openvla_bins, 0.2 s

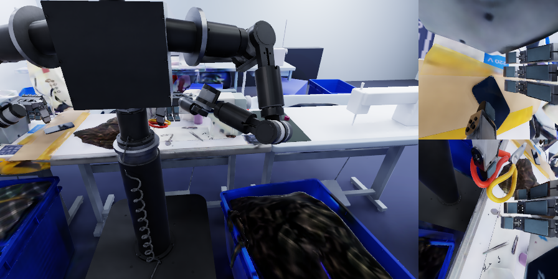R -218 -85 1072, -20 93 32, -13 30 -95, 35, tips -108 -56 137, -127 -132 129, -82 -126 126, -52 -136 120. L -943 -112 1303, -1 85 52, -77 -34 55, 49, tips -110 62 134, -112 118 134, -87 136 134, -65 157 127. Camera 621, 0 -87 -49

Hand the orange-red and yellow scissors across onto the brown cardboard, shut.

97 152 122 117 106 128 73 128 128 128 128 128 128 129 129 128 128 128 128 128 128 128 128 128 128 106 128 128 128 128 128 128 128 128 128 128 128 128
